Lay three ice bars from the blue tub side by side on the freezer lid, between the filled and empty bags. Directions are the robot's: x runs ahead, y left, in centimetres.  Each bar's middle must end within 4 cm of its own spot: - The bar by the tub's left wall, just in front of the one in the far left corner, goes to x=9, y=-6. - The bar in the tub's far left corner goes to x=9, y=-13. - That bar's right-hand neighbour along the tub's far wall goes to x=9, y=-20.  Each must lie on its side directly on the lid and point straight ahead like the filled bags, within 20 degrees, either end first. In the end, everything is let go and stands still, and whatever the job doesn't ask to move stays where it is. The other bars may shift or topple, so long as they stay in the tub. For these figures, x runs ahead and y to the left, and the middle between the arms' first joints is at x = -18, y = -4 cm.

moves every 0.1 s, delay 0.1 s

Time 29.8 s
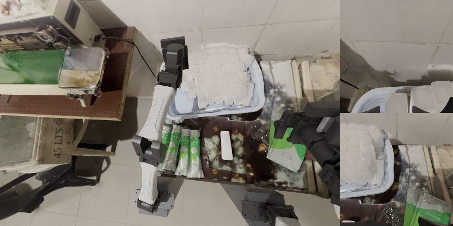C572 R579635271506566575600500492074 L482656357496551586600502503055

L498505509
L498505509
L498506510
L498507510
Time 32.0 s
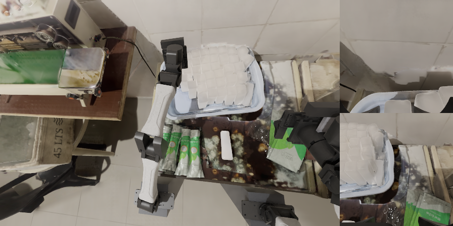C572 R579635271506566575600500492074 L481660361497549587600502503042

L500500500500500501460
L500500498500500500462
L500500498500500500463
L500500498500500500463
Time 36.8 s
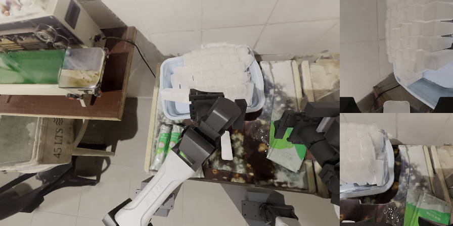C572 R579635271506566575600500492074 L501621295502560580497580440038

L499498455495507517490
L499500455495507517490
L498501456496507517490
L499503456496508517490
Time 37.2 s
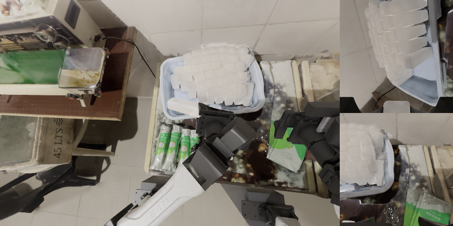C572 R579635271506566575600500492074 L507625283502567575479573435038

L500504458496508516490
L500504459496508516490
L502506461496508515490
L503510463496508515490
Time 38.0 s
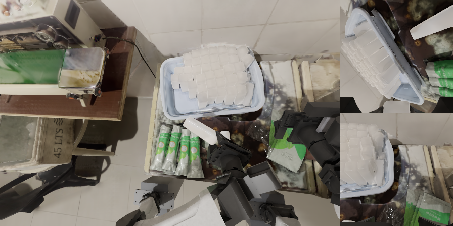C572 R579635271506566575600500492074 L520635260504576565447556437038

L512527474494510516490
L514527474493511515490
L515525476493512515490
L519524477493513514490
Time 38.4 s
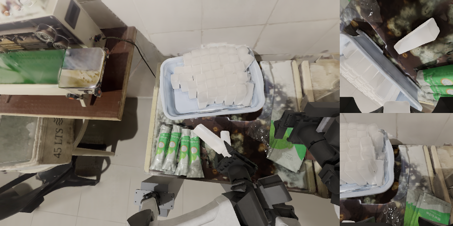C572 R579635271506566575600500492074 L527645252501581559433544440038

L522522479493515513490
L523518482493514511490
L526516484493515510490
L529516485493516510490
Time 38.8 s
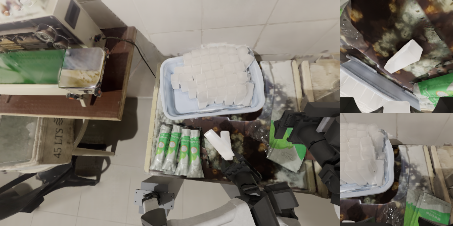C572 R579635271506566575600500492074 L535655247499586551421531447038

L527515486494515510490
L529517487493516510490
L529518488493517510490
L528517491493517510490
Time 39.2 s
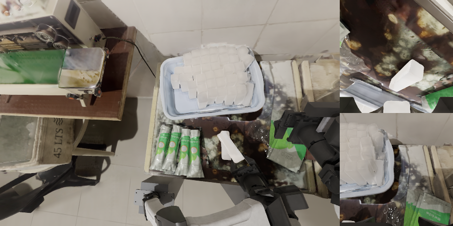C572 R579635271506566575600500492074 L544662244500589545413522456038

L526521492493519511490
L523524493493522511490
L515517494495517509490
L509517496495519508490
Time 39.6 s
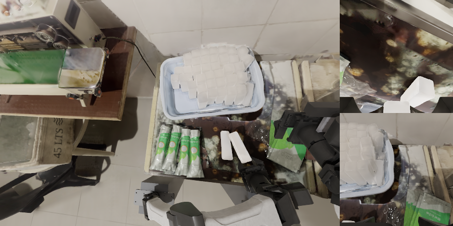C572 R579635271506566575600500492074 L552671242498593538405510470038

L507516498497519506490
L506515500498518505490
L504516501499516505490
L505511503500514503490
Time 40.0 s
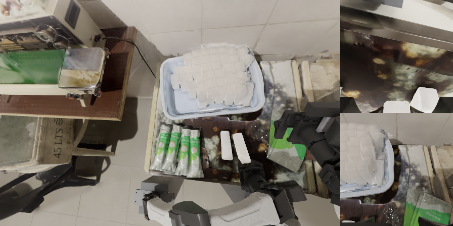C572 R579635271506566575600500492074 L553679240496595532401500489038

L506509505500512501490
L504507506500510501490
L503505507501506500490
L502503509502503499490
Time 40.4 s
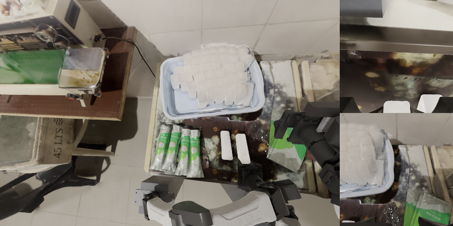C572 R579635271506566575600500492074 L554683240497595531400497501038

L501505509
L500505509
L499504508
L499504508
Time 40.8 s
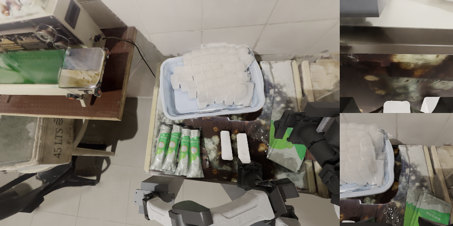C572 R579635271506566575600500492074 L555684240499595531400498503038

L498504507
L498503507
L498502507
L497502507
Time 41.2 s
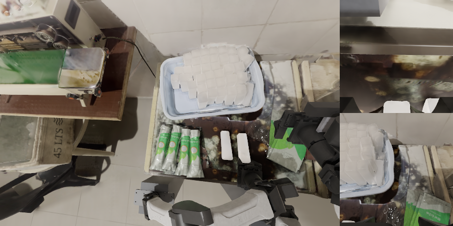C572 R579635271506566575600500492074 L555685241499595531400498503038

L497502507
L497502507
L497501506
L498500504
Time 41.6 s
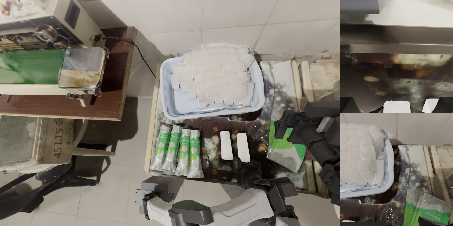C572 R579635271506566575600500492074 L555685241499595531400498502038

L499499503
L500499502
hold
hold
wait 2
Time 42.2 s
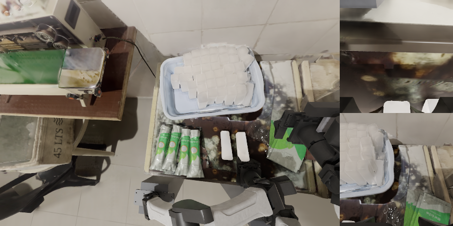C572 R579635271506566575600500492074 L555685242498595532400498502038

hold
hold
hold
L500499499500501500519
L500500499500500500519
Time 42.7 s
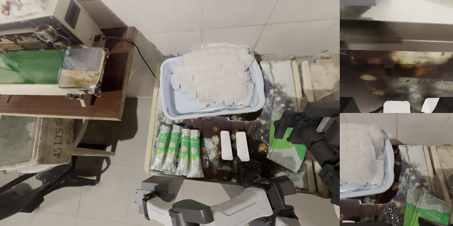C572 R579635271506566575600500492074 L555685242498594533400498502038

L500499499500500500519
L500500498
L500501497
L500501497
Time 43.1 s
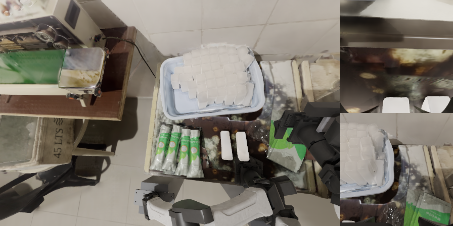C572 R579635271506566575600500492074 L555685243498594534400498501056

L500501497
L500501497
L500495497
L500490497
L500475497500496498500
L500459497502491496500
L497445498505485493500
L491437499508480491500
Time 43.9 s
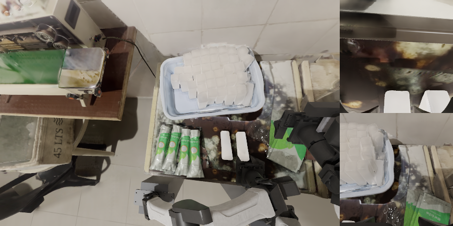C572 R579635271506566575600500492074 L556679244499594535400501496056

L472434501510476491500
L459430501511475490500
L449429505511475489500
L443433508512474488500
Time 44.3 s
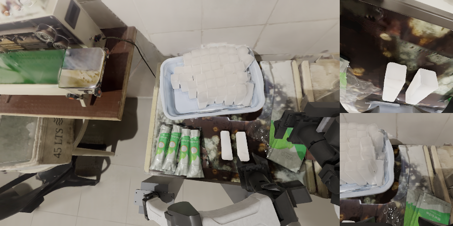C572 R579635271506566575600500492074 L549662245501590543404513475056

L441445511511474489500
L441454514511474490500
L444462519511475490500
L447465521511476489500
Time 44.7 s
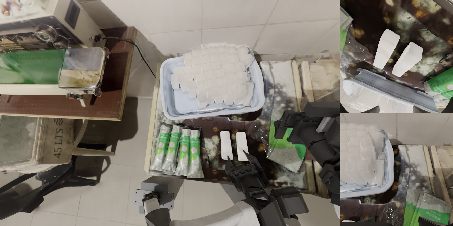C572 R579635271506566575600500492074 L537649247502586551412526459056

L458471516509481491500
L462473518509481489500
L462475520510481487500
L468480517508484489500
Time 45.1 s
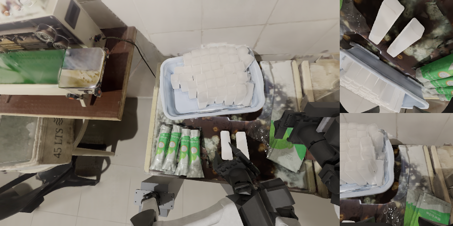C572 R579635271506566575600500492074 L523642253498582558425537445056

L469480521510483486500
L470481524511483483500
L466485528513481481500
L464485532514479479500
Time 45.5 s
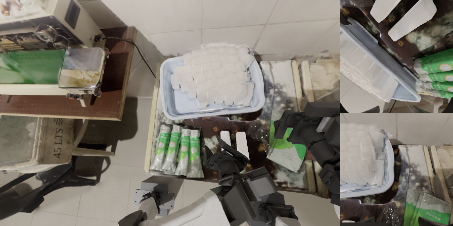C572 R579635271506566575600500492074 L513640260496578563439548437056

L468485533515479477500
L472486532515480476500
L474486532514481476500
L476486531514481475500
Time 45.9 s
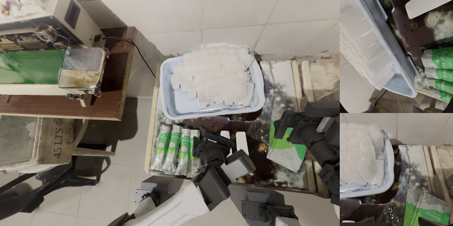C572 R579635271506566575600500492074 L503639268495572569459561433056

L477486532514481475500
L478488531514482474500
L479488530513483474500
L481489529512484473500
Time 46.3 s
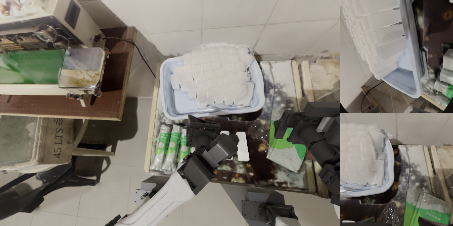C572 R579635271506566575600500492074 L493639279494564576488575435056

L484488529511485472500
L486489529511485471500
L488491528510486471500
L490493528509486471500
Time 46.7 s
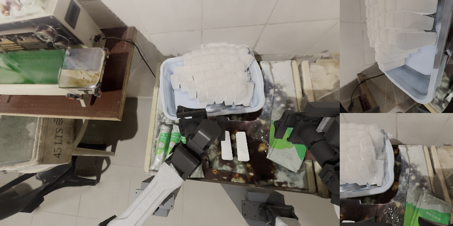C572 R579635271506566575600500492074 L486638288494559580512580442056

L492495528508487472500
L493498529508487472500
L496500531507488472500
L498501532507488471500
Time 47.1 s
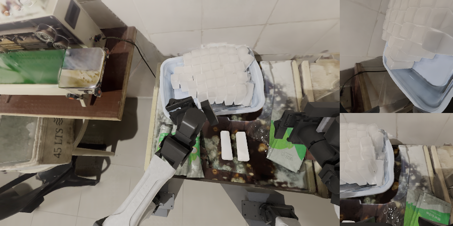C572 R579635271506566575600500492074 L480638296494554584542578453056

L500500533507488470500
L502496534508488470500
L504496535508488469500
L505497534507488469500
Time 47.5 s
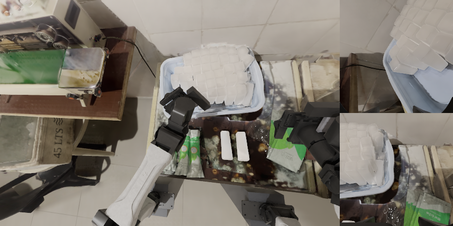C572 R579635271506566575600500492074 L476641305494552585565567464056

L505500532507488469500
L506501530506488470500
L507498521505492477500
L508497520505492477500
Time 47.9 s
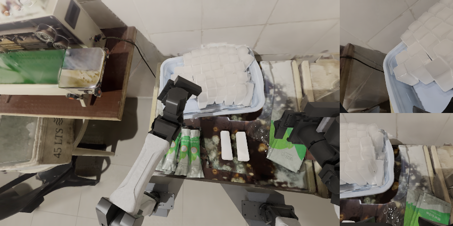C572 R579635271506566575600500492074 L475645312494551586583550476056

L508496518505491477500
L507495518505492479500
L506497516504492480500
L506498514504493481500
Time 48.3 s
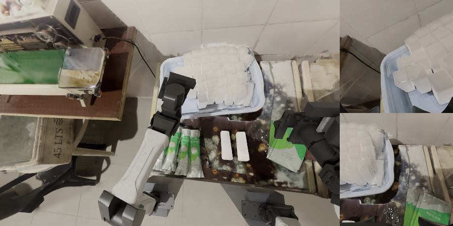C572 R579635271506566575600500492074 L476647315495550587592537484056

L506498514504492480500
L506496513504494484500
L505497512503493483500
L505497512503493481500
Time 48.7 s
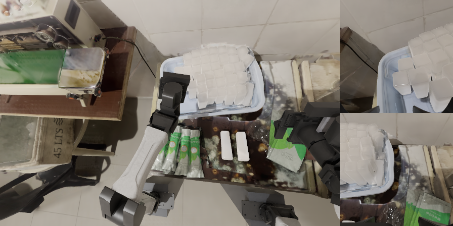C572 R579635271506566575600500492074 L476649317495550587596525491056

L505496511504494483500
L505495510504494484500
L505495508503495486500
L505496507502497489500
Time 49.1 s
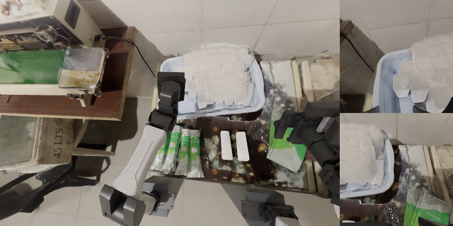C572 R579635271506566575600500492074 L477649318496549587599513498056

L504497506502498492500
L503497506502499494500
L503497505502499495500
L503497505502500496500
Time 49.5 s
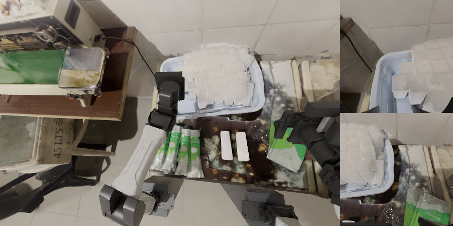C572 R579635271506566575600500492074 L477649319497548588600508499056

L502498504501500497500
L501498503
L501498502
L501496502
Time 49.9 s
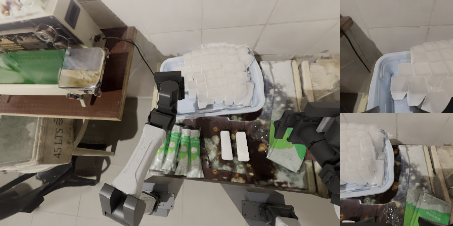C572 R579635271506566575600500492074 L478650319498548588600506500056

L501495502
L500496501
hold
hold
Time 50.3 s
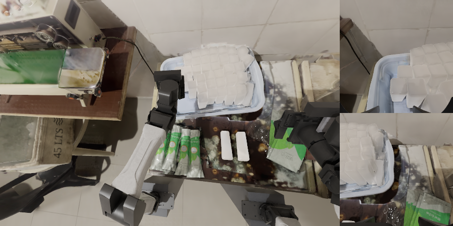C572 R579635271506566575600500492074 L478649320498547588600505499056

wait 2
L500508502
L500515505
L500524509
L499530510
L499525506
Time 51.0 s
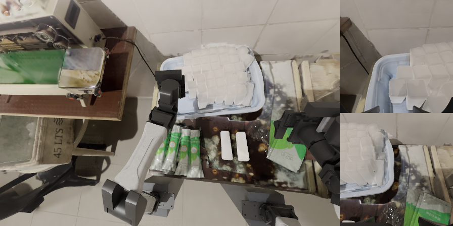C572 R579635271506566575600500492074 L478652323498547588600505500056

L499522507
L499520509
L499520511
L499516507
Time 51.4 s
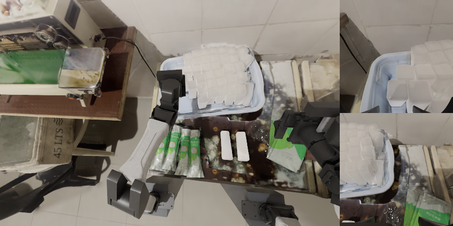C572 R579635271506566575600500492074 L478657325498547588600505500056

L500507508
L501498510
L501496513503502500500
L501498513
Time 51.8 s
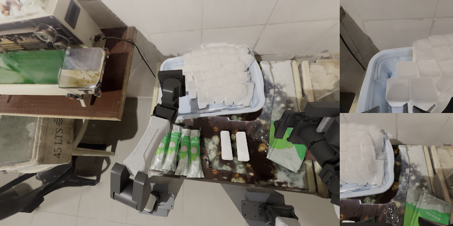C572 R579635271506566575600500492074 L478661328497549587600505500056

L501499511
L501499510
L501500509
L501501507
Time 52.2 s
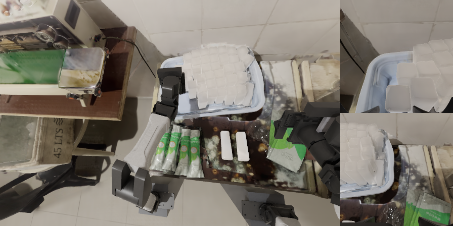C572 R579635271506566575600500492074 L478661330498548588600504500056

L500501504
L500501502
L500501502
L500501502
hold
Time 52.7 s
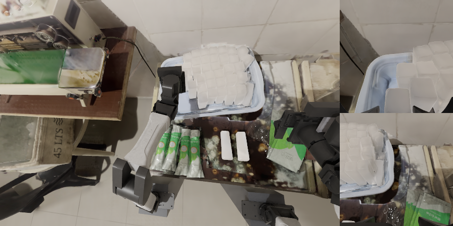C572 R579635271506566575600500492074 L478661331498547588600504500056

hold
hold
hold
hold
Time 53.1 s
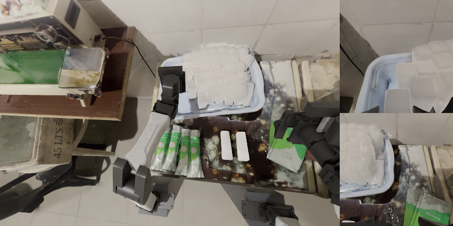C572 R579635271506566575600500492074 L478661332499547588600505498056

hold
hold
L499499500500499500460
L499499500500499500460
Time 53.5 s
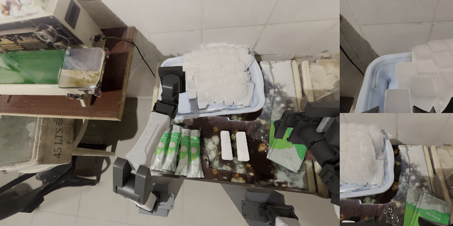C572 R579635271506566575600500492074 L478661332499547588600505498049

L499500500500499500460
L500500500500499500464
L500500500500500500464
L500500500500500500464
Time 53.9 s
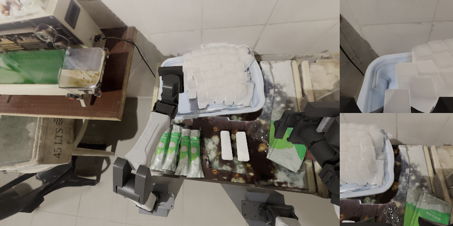C572 R579635271506566575600500492074 L478661332499547588600506498037

L500494498
L499489497
L499473495
L498457492
L497437491501502503490
L496419491503503506490
L496427491504503505490
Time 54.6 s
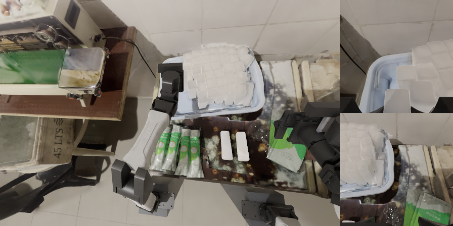C572 R579635271506566575600500492074 L478655331498552586600509497037

L495421488505506510490
L494422484503509516490
L494426484501512522490
L495428484501513525490
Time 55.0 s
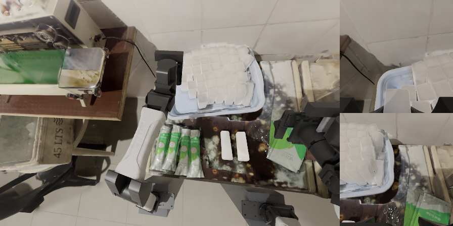C572 R579635271506566575600500492074 L477637332499548587598517492037

L495448481500513527490
L496469478497513529490
L499492472494513530490
L500496468494513530490
